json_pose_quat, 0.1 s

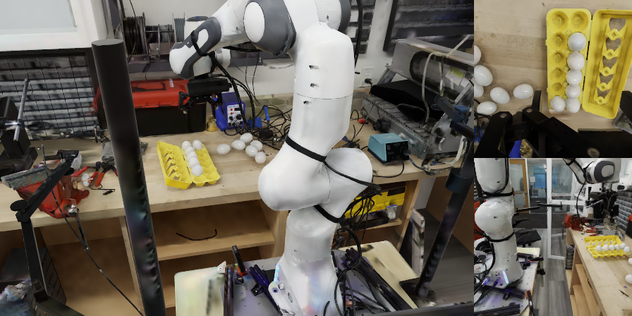R 567 190 258, 17 1 -99, -10 99 -1, 88. Camera -585 289 772, 84 -17 -51, -20 -98 0
{"arm": {"position": [0.567, 0.190, 0.258], "rotation": [0.086, -0.053, 0.995, -0.002], "gripper": 0.088}}

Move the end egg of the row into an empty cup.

{"arm": {"position": [0.567, 0.190, 0.252], "rotation": [0.085, -0.053, 0.995, -0.005], "gripper": 0.062}}
